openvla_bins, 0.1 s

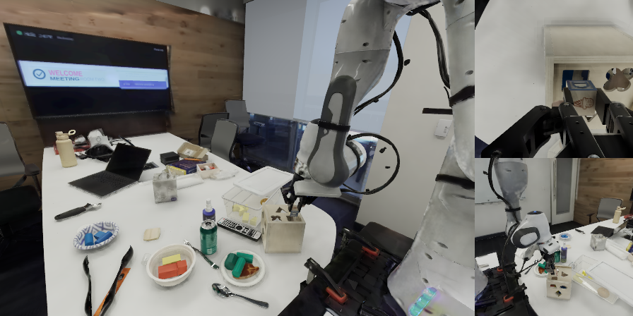R 212 187 760, -8 85 52, -100 -6 -6, 29. Camera 609, 3 -94 -34

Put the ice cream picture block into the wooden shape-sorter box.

128 130 128 128 128 128 0
